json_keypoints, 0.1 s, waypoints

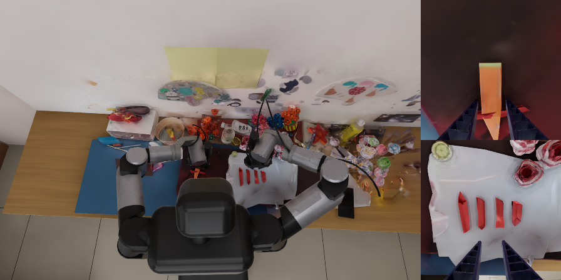R 296 -257 135, 0 0 -100, 0 -100 0, 28. L 335 34 19, 1 2 -100, -31 -95 -2, 37. Camera 7 -46 1308, 35 1 -94, -3 -100 -2
{"right": {"points": [296.2, -256.4, 255.5, 296.3, -232.5, 135.5, 296.4, -280.5, 135.5]}, "left": {"points": [334.1, 31.7, 138.6, 326.6, 7.3, 18.0, 344.2, 61.4, 19.4]}}

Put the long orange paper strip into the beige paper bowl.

{"right": {"points": [296.4, -257.5, 255.4, 296.3, -232.9, 135.6, 296.4, -280.3, 135.3]}, "left": {"points": [335.3, 32.2, 138.4, 328.9, 11.7, 17.9, 343.6, 57.7, 19.0]}}
